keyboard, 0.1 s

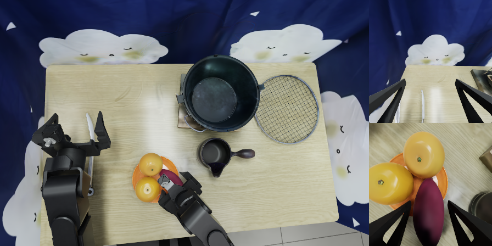R 36 693 -93, -30 89 36, 71 -5 70, 75. L -203 523 87, -7 36 93, 100 0 7, 99. Camera 733, 10 98 15, 99 -10 0

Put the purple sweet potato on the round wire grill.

R> x40
